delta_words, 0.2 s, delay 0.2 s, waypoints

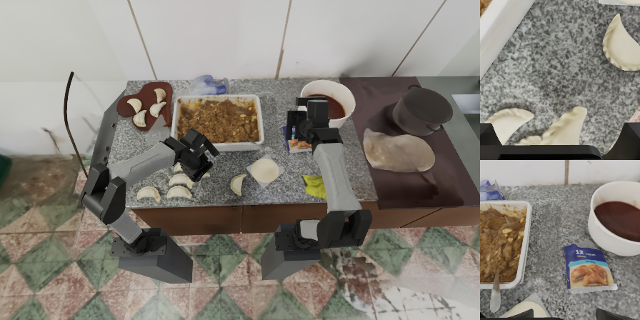R 230 758 547, -5 66 75, 100 2 6, 73. L -166 915 445, 26 94 20, 61 0 -79, 43. Camera 992, 2 87 50, 100 -2 0

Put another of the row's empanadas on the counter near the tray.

R right 0 tipaway 0 L right 103 down 21 away 12 tipaway 2 ccw 39 tipright 1 close 3
